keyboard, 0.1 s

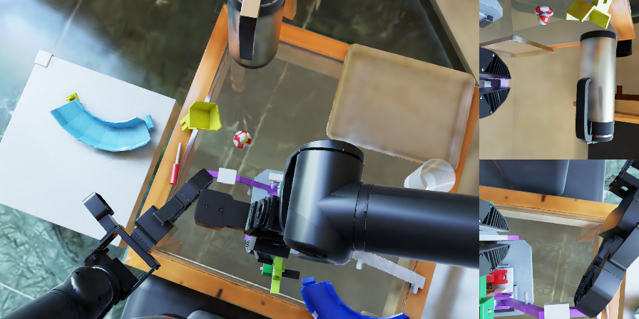R 28 905 39, -19 98 -7, 20 10 97, 15. L -64 936 144, 70 1 72, 1 -100 0, 10. Camera 1086, 0 98 19, 100 0 0

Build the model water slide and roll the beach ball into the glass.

R> a1 f2 w10 i1 q1 l1 x15 L> x10
